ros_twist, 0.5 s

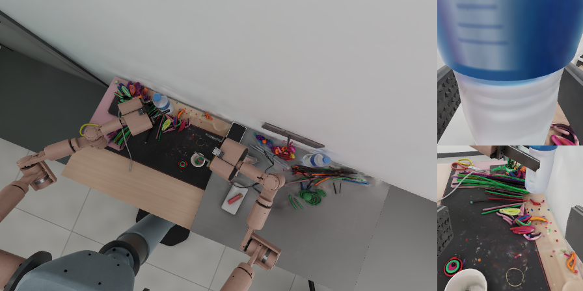R 583 -174 226, 17 89 -43, 98 -19 0, 81. L 700 65 158, 70 -67 -25, -69 -72 -1, 61. Camera 534 -262 1249, 7 3 -100, 33 -94 0

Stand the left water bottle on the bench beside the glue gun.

right_twist: {linear: {x: 0.027, y: -0.008, z: 0.036}, angular: {x: 0.35, y: -0.10, z: 0.02}}
right_gripper: {position: 0.082}
left_twist: {linear: {x: -0.106, y: -0.172, z: 0.010}, angular: {x: 0.01, y: 0.01, z: -0.56}}
left_gripper: {position: 0.050}
